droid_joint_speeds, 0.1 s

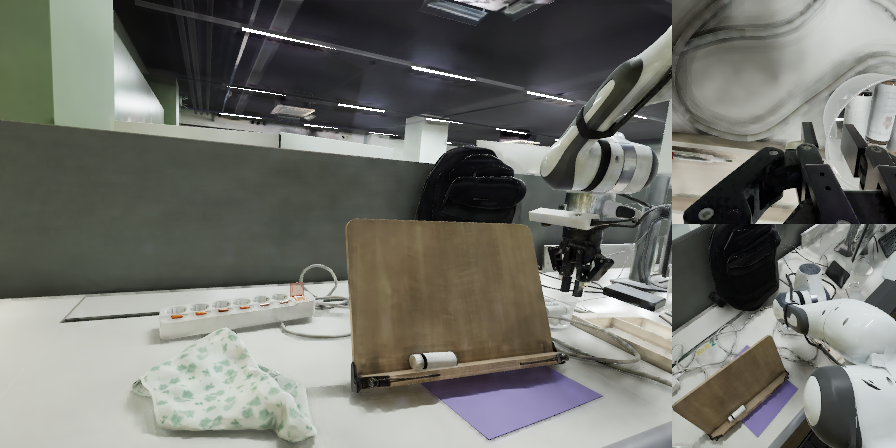R joints -58 46 17 -88 -13 132 58, 508 -487 106, 2 3 -100, 99 -11 1, 26. Camera 44 310 308, 91 -39 -12, -39 -92 7

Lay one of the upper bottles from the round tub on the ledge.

[0.03, 0.12, 0.01, 0.18, 0.01, -0.03, -0.02, 0.70]
